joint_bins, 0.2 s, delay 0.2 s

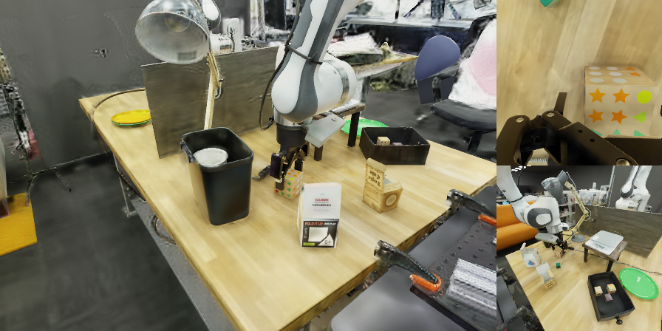R joints 13 35 -3 -130 8 165 -16, 511 74 35, 0 0 -100, -28 96 0, 88. Camera 18 564 476, 70 -51 -49, -60 -80 -2

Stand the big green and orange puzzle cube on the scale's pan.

129 128 128 128 128 128 129 243
